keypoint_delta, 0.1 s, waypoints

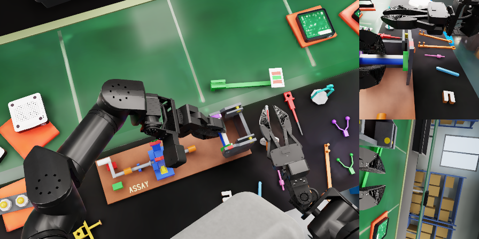R 249 998 330, -23 8 97, 95 -18 24, 21. L 114 1026 275, 74 67 -3, -66 72 -23, 19. Camera 1142, 0 96 29, 100 0 0

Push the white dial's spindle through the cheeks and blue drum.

R487556400555580493568595471 L501499499507492506489512499
